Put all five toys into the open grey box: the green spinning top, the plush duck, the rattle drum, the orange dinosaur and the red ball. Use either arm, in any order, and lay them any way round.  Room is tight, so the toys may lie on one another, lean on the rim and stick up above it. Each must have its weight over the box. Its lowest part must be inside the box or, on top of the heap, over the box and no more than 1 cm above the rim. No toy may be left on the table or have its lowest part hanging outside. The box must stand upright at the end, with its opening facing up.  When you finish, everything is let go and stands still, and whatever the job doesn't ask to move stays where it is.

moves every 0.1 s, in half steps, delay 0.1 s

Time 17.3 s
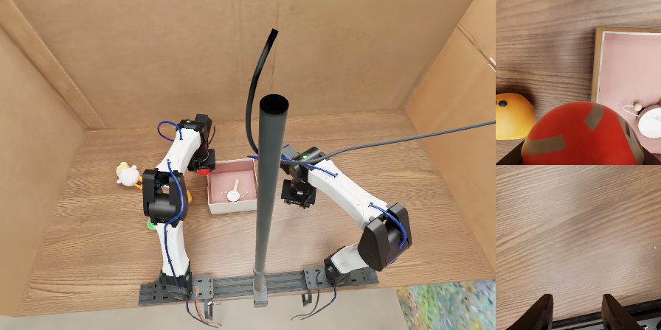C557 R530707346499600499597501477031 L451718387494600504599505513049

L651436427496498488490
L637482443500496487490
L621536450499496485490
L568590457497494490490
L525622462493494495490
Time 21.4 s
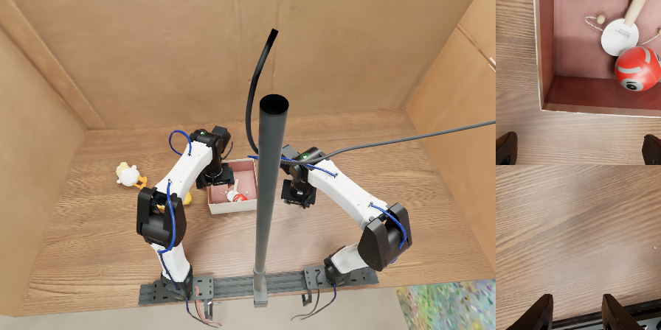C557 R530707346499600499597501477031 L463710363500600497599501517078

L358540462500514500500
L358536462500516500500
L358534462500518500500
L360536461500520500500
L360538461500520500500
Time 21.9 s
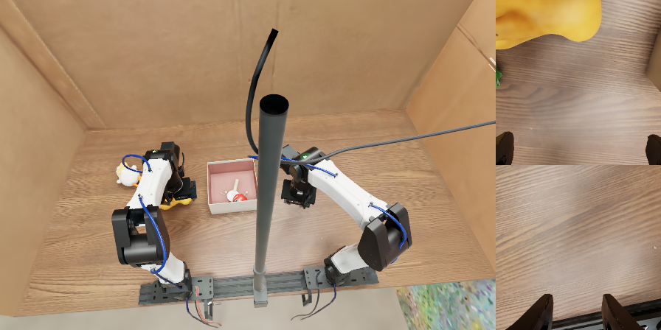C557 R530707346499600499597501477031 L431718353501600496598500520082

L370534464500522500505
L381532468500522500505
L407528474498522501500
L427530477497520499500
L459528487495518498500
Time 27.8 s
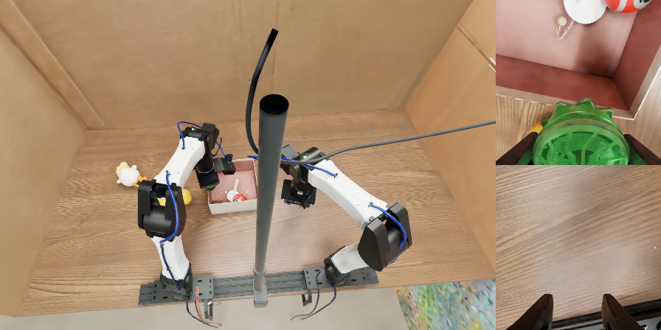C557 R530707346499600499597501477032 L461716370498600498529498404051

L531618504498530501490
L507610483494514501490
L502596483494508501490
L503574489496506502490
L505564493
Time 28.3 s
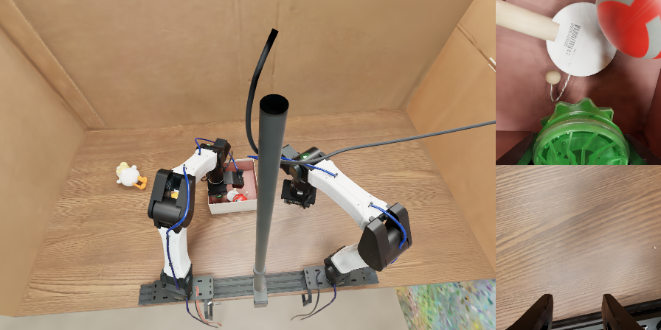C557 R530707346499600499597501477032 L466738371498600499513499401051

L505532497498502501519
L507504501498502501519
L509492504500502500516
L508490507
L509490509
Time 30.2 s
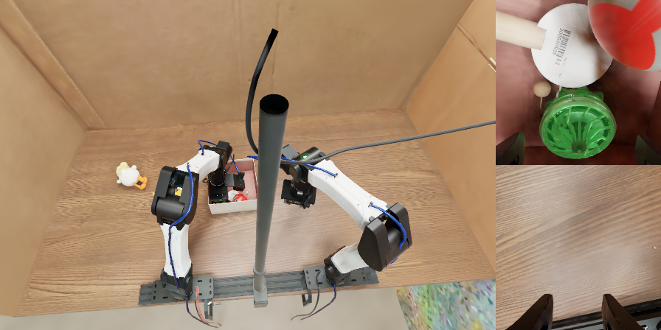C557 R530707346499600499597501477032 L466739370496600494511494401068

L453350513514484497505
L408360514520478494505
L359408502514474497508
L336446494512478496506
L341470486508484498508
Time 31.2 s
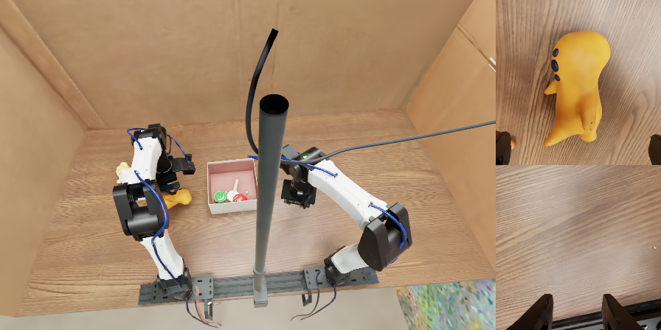C557 R530707346499600499597501477032 L423715369498600496535497406085

L494486492
L495486494
L495488494
L495486494
L495488496
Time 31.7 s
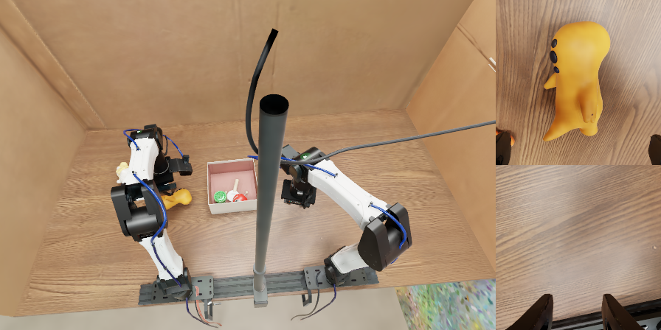C557 R530707346499600499597501477032 L422715369498600496533497406085

L497490495
L500496496
L502502495
L503504496
L503504496
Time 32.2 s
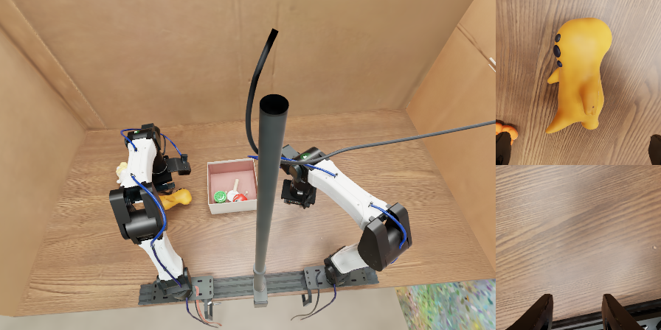C557 R530707346499600499597501477032 L421713368498600498534499406085

hold
hold
hold
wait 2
L503528501500504500500
L502556499500506500500
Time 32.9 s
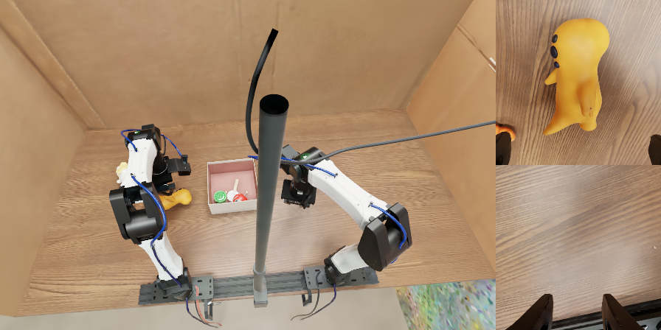C557 R530707346499600499597501477032 L422714368498600498534498406085

L504598498500508500500
L503624496497510499500
L503618494495508498500
L503608492492506497500
L503594496490502498500
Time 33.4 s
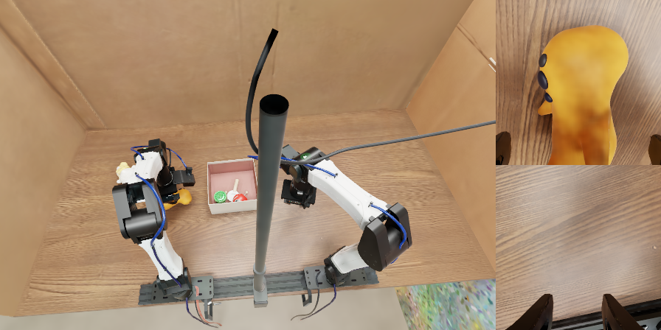C557 R530707346499600499597501477032 L422732368498600502530502405085

L502582499490502498500
L500556500493502499500
L500536496493502499500
L500524496493502499500
L501522497
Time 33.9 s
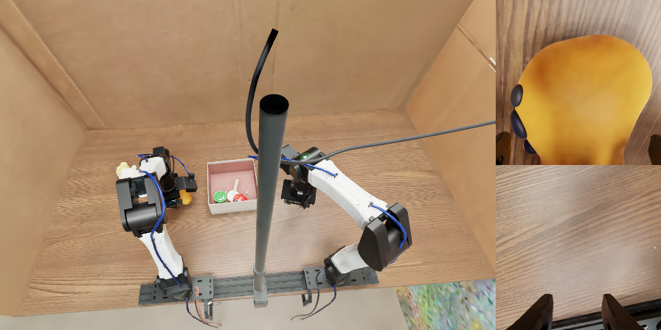C557 R530707346499600499597501477032 L422741368499600500529500404085

L501522497
L501522497
L500516500
L499508503
L498502505
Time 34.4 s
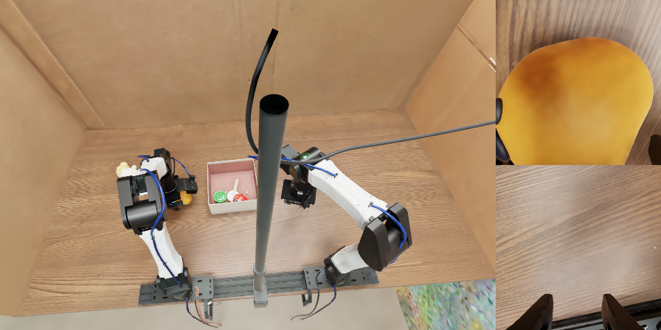C557 R530707346499600499597501477032 L422744367499600497529497404085

L498498505
L498498505
L498498505
L498498505
L498498505
L498496505
L499498503
L499498503
hold
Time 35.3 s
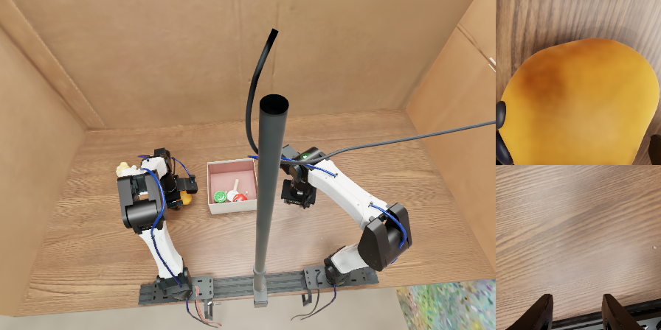C557 R530707346499600499597501477032 L422744368499600497529497404085

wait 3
L499500498500498500460
L499500498500498500460
L499500498500500500460
L499500498500500500460
L500500500500500500460
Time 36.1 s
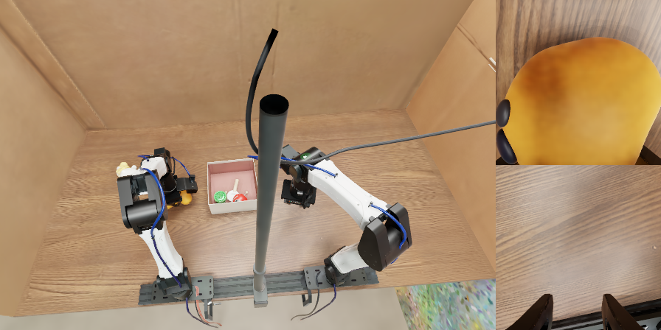C557 R530707346499600499597501477032 L422744368499600497529498404051

L499500498500500500460
L500474500
L500448500
L503398505503504501490
L507354512508506503490
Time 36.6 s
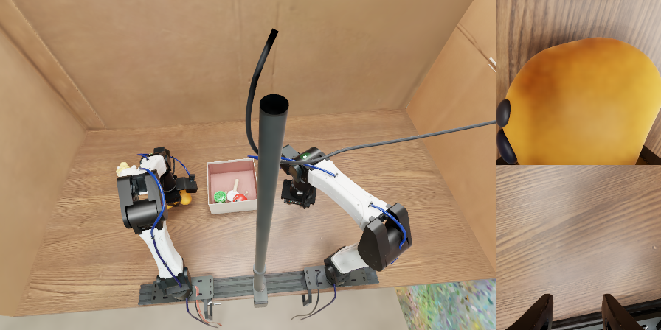C557 R530707346499600499597501477032 L422741366500600493528493404051

L542340532515508503490
L579348547518512504490
L625392549513512502490
L647430547509508500490
L656454547506504499490
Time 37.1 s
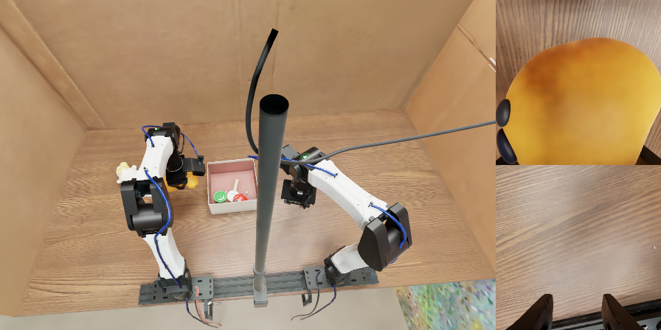C557 R530707346499600499597501477032 L436715373498600497518498402051

L657472544499500498490
L656482542497498499490
L657484544499498498490
L635532537501498497490
L611580530
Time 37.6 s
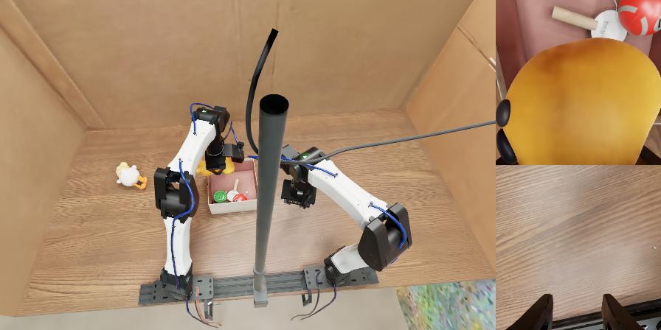C557 R530707346499600499597501477032 L470709383497600499509499400051

L559618510497494499490
L520636487492492502490
L498624474488494504490
L495606473488496504490
L496584480492496502490
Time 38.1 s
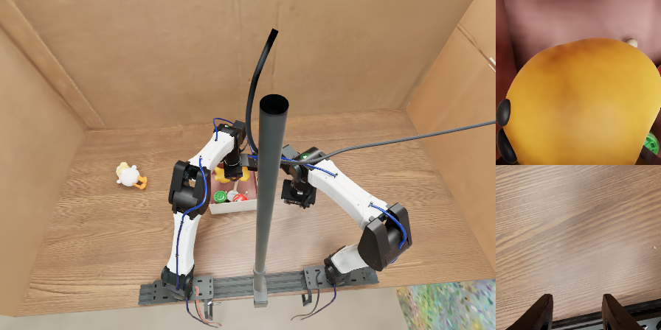C557 R530707346499600499597501477032 L480731387499600501510501400051

L496576480492498502490
L498546483492498502514
L499518489492498502513
L501504493495498503511
L503502496
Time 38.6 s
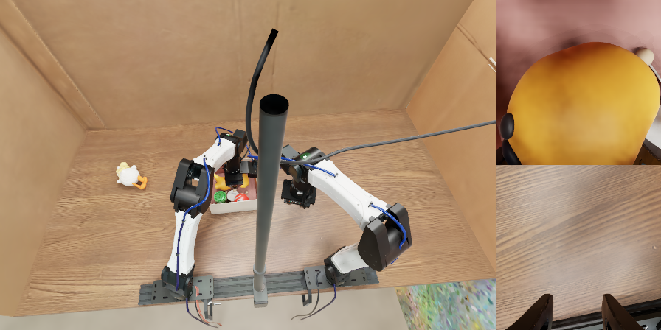C557 R530707346499600499597501477032 L480741386498600500510500401063

L503504496
L502506495
L502504495
L503504496
hold
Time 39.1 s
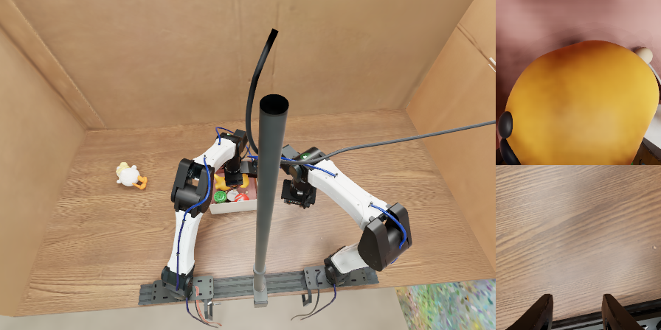C557 R530707346499600499597501477032 L480741385498600499511499401063

hold
hold
hold
hold
L500476500499496498500
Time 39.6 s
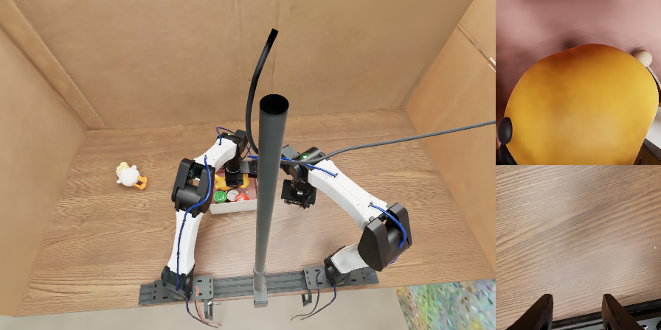C557 R530707346499600499597501477032 L480741385497600498511499401063

L500452500499494498500
L497406504504484498500
L497370506505478497500
L462360513512456496500
L429364519519438497500
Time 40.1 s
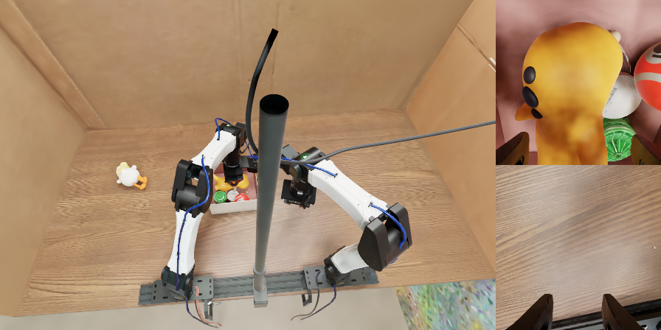C557 R530707346499600499597501477032 L479728383495600493518494402063

L385402513520422499507
L359428515521414500507
L348452503516410501506
L350472498514412501500
L351480492514412501505
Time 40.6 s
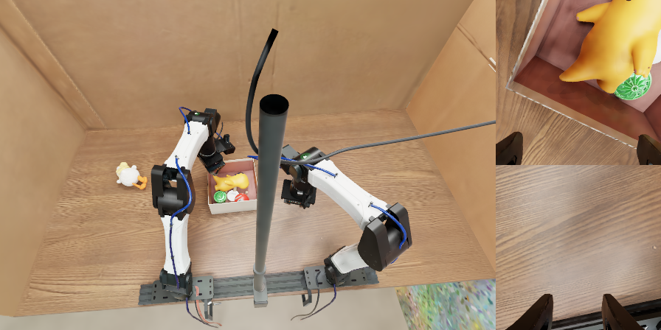C557 R530707346499600499597501477032 L456715387496600498563501423071

L351478492514412501500
L351474492516412501506
L351472492518412500500
L352474490518412500506
L352474490518412500500
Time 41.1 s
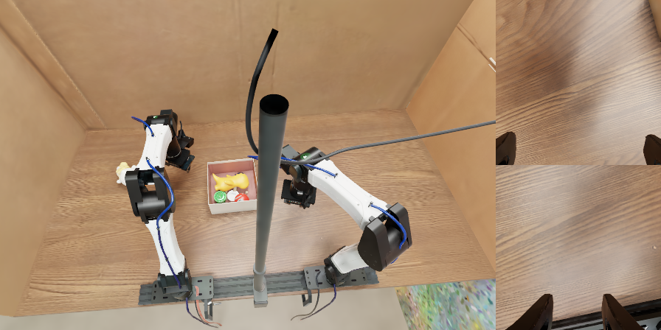C557 R530707346499600499597501477032 L425715388496600502595505470080

L353474491518412500505
L352472499520414499500
L352476506521414498505
L352492503517414493500
L367500500514420493505
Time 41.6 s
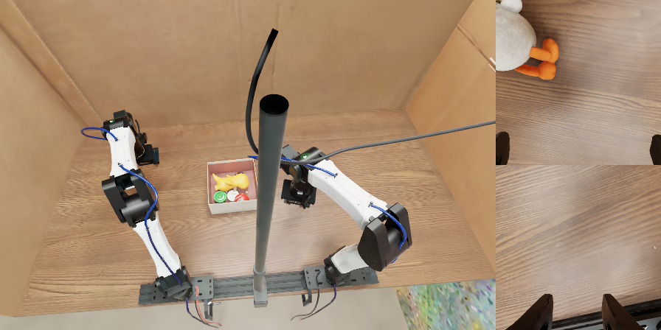C557 R530707346499600499597501477032 L393711388492599509596505528087

L381500497513426491500
L410496500513440491500
L428494501514452493500
L460496501510470493500
L484496499506482495500
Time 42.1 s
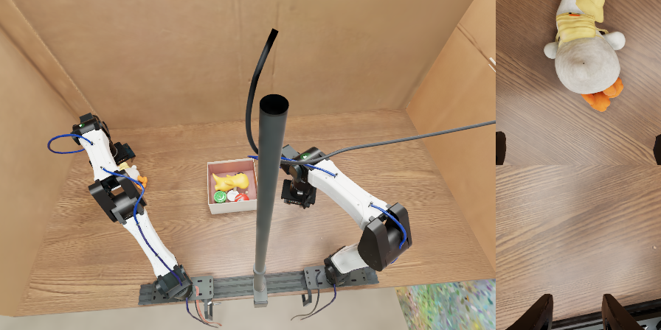C557 R530707346499600499597501477032 L372711388490599512578501563091

L496498500504492495500
L496498500504496498500
L496498500
L495498498
L495498498
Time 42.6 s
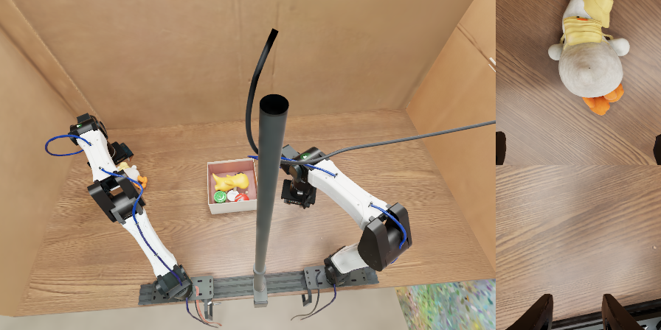C557 R530707346499600499597501477032 L370711388490599512573499568091

L495498498
L495498498
hold
hold
hold
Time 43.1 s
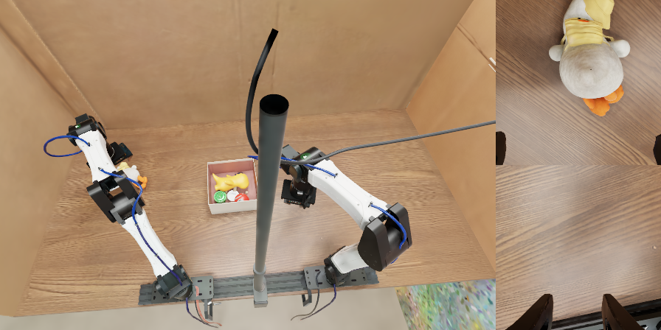C557 R530707346499600499597501477032 L370711388491599513573498569091

hold
L499518507498496496500
L499536516495494496500
L498574530491490491500
L499604541487486489500
L502618530488488490500
L510614519492492493500
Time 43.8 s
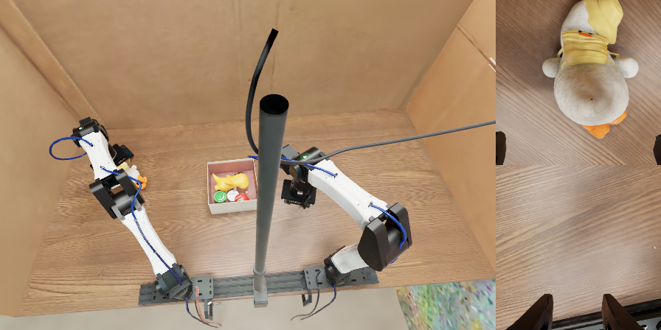C557 R530707346499600499597501477032 L367723392494599510568497573091

L515586508495498496500
L518576500493500495500
L516566501494500497500
L515562503494502497500
L518550500493502495500
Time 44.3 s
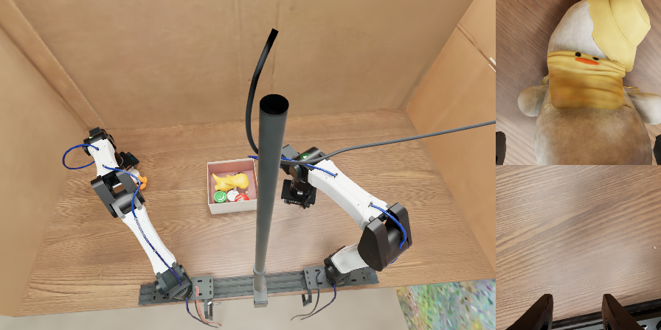C557 R530707346499600499597501477032 L366736395494599510566497575091

L519538497491502496500
L519526497494502497500
L517522498494502497500
L517522498494502497500
L517520498494502497500
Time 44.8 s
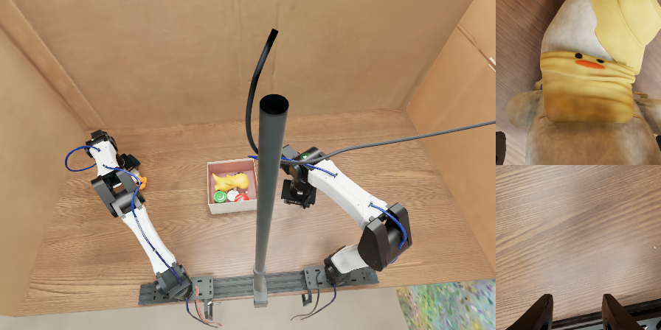C557 R530707346499600499597501477032 L366740395495599509566497575091

L514518497495502498500
L512514496
L504508495
hold
hold
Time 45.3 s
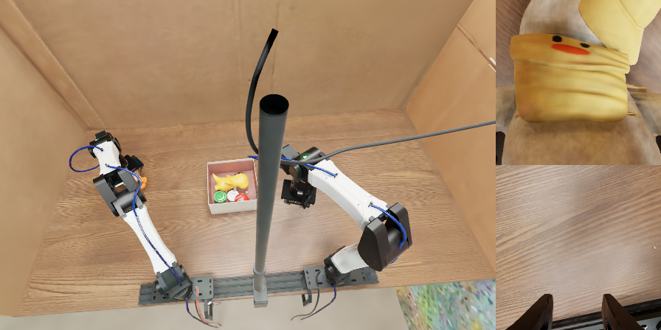C557 R530707346499600499597501477032 L368743395496600507567497574091

hold
L498500501500500500460
L498500501500500500460
L498500501500500500460
L498498501500500500460
L498498501500500500460
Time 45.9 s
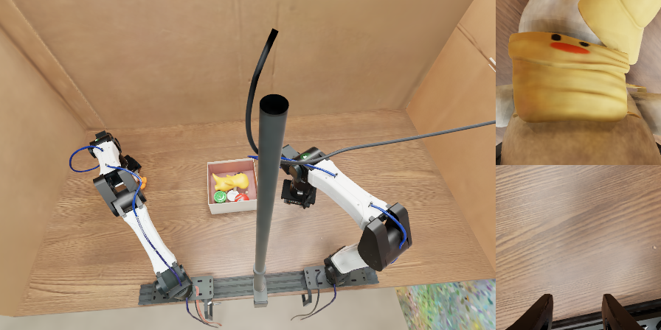C557 R530707346499600499597501477032 L369743395496600507567497574068

L498498501500500500460
L498472501
L498444501
L531416499
L561396500506504503490
